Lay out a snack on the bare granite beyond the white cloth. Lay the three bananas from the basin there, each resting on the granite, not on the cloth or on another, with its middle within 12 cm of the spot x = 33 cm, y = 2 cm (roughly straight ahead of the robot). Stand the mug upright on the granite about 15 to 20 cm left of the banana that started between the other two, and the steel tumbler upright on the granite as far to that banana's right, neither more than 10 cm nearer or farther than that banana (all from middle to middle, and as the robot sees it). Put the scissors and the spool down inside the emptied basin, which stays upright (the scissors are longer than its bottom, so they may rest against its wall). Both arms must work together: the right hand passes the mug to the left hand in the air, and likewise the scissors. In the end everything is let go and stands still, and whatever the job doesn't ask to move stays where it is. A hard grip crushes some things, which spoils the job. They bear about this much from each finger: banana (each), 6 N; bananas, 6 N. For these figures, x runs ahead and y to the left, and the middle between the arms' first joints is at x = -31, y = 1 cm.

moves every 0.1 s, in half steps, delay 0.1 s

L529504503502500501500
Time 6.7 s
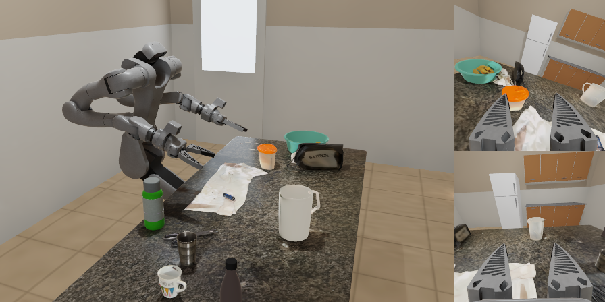C520 R483653631590530469467503406119e335616707 L524657753587538468479470407118e368618795

L559508506504498505500
L575502500502498504495e595614517
L578496495502498501495e607606525
L578502495505500503491
Re492500487 L579502498505500503491
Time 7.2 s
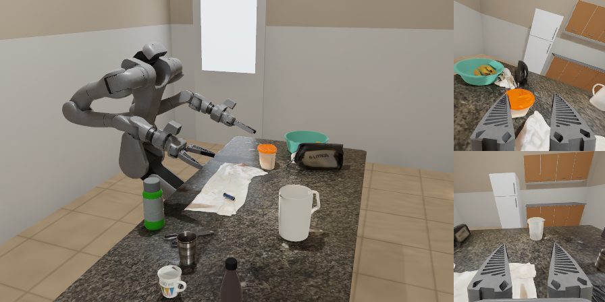C520 R483653631590530469467503406119e335616707 L538660755585543471482472406112e384637796

Re490500486 L579500498503500502491e618572498
L578500500503500502491e616556504
R505508472502504504500 L578502503505498503491
R508516445503508507500 L577502501505498503492
R515512435504510505500 L577502501503498502491e607526500
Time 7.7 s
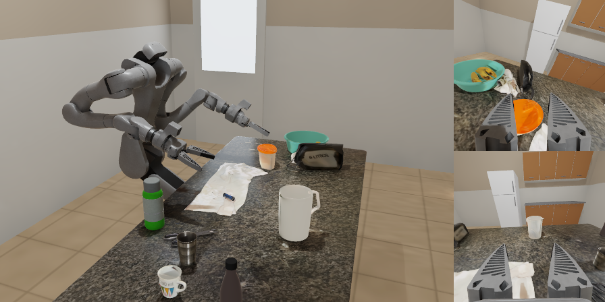C520 R483655628589533468465503406119e337620705 L556663756584548474485475404093e412653795

R518510435505510506500 L578502507502498504493e600516506
R517508436505510506500 L575504518502496504493
R517506436504510505500e564576449 L573502521502494504495
R507508432504510505495e556564446 L568506532498492506494
R499510434503508507495 L564506541497490508500
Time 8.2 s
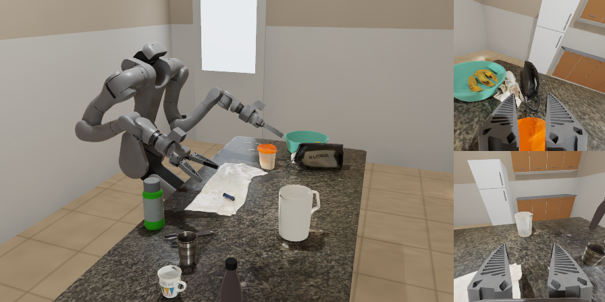C520 R485659611583540462456505410118e353640697 L574665760582553478490476404080e434657793

R494512435504508505500 L556504546494490505500e560492519
R491512438504508505500 L551504557494488505500
R489512439503508507500 L543504561491486506500
R489512439503508507500 L538504562489486505500
R490512437504508505495 L534506564488484507500
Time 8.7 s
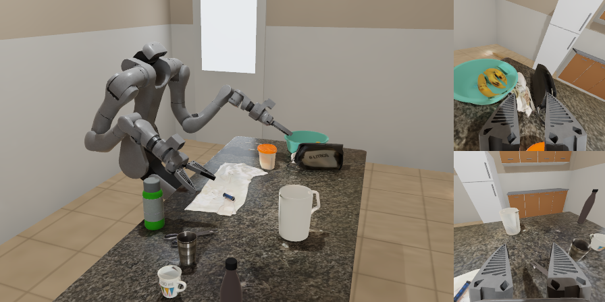C520 R481664594577547456449505414114e365650686 L586667774581556483502469405077e448655795

R490512437505508506495e536522433 L530506562487484508500
R490512437504508508500e534518429 L531506565490486510500e541482528
R486510432502510508500 L531508565492486512500e543480529
R485510434503510507500 L534512571497482512500
R485510434503508507500 L534516567499480512500
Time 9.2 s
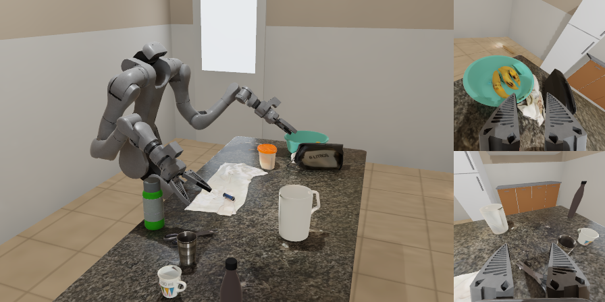C520 R476668579570553453441505419109e374655672 L593671790577563489518462409077e457652799

R484512431502508508500 L533520559503482514500
R481512429500510510500 L531526560508480517500e555474511
R472512435502510511495e484484428 L532530556511480520500e562470508
R463512441503510509495e480482440 L531532557514478522500
R474504460500506507500 L521514534508486513500
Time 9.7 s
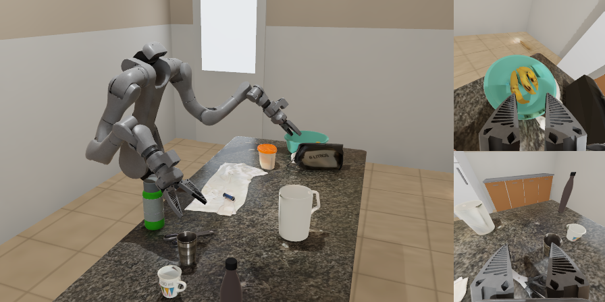C520 R471673564562560450435505425106e374654656 L601679805567574507540472413077e470647799

R474506470501506506500 L520510524509490511500
R470508470501506506500e481486475 L516524533513488516500
R468508469501506506500e476484474 L519524515511490515500
R480502479499504504500 L513510506506494509500
R482502483499504504495 L512508508504494505500
